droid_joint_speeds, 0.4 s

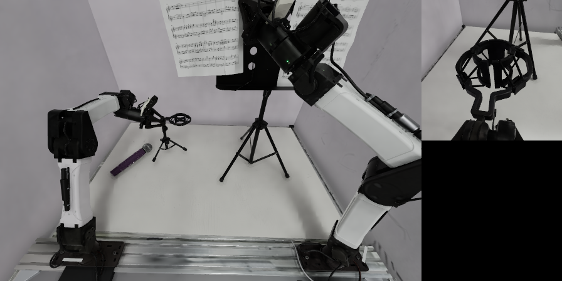R joints 48 99 122 8 7 -9, 339 -61 665, 67 55 49, -60 80 -7, 9. L joints -1 126 114 -58 69 67, 470 233 228, 10 -93 -35, -99 -11 2, 34. Camera -169 14 676, 76 -1 -66, 1 -100 2

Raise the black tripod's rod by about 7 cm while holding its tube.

[-0.21, 0.15, 0.00, 0.26, -0.20, 0.17, 1.00, 0.00, 0.00, 0.00, 0.00, 0.00, 0.00, 1.00]
